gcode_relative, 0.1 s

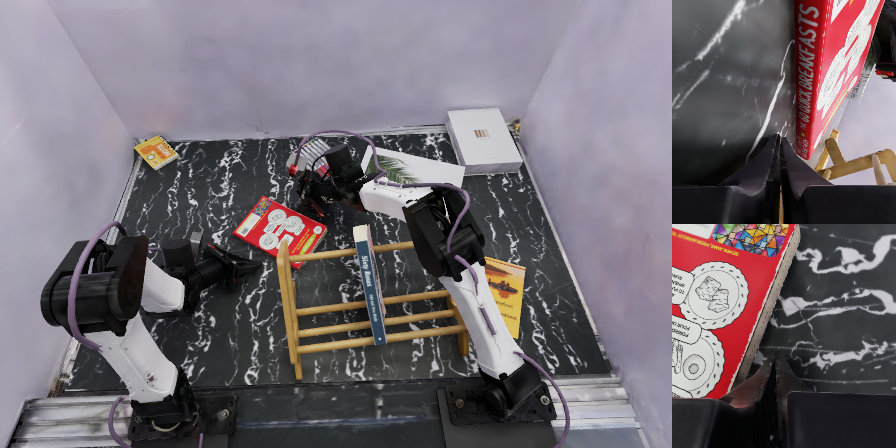R 480 86 22, 22 84 -50, 97 -24 2, 0. L 327 192 9, 66 -57 -49, 39 -30 87, 0. Camera -119 4 830, 56 -1 -83, -4 -100 -2

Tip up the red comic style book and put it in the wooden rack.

T1 G91 G1 X-0.9 Y1.1 Z-0.2
T2 G91 G1 X1.8 Y-0.6 Z0.7 A0.0 B-0.1 C-0.1 S0.0
